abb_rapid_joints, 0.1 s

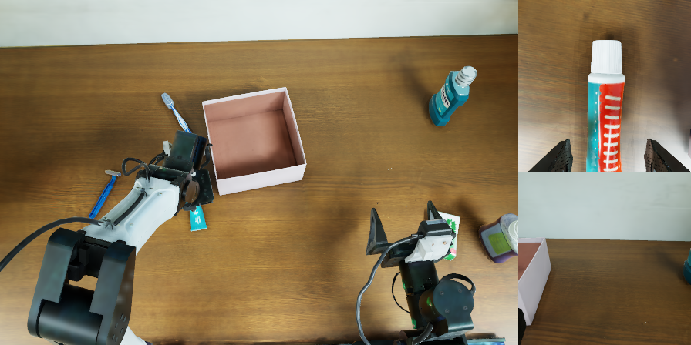R joints 4 1 0 -4 0 1, 247 -233 176, 99 7 -8, 7 -100 0, 98. L joints -16 101 56 -28 -5 -26, 350 161 26, 30 1 -95, 19 -98 5, 41. Camera 39 35 907, 37 -2 -93, -4 -100 1
T_ROB_R: MoveAbsJ [3.7,0.8,0.5,-4.5,0.4,0.8], vmax, fine, tool0;
T_ROB_R: g_MoveTo 98.4;
T_ROB_L: MoveAbsJ [-16.5,101.5,56.4,-28.0,-5.3,-26.5], vmax, fine, tool0;
T_ROB_L: g_MoveTo 41.4;

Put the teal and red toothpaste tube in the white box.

T_ROB_L: MoveAbsJ [-16.5,103.4,56.2,-26.9,-5.4,-25.4], vmax, fine, tool0;
T_ROB_L: g_MoveTo 40.7;
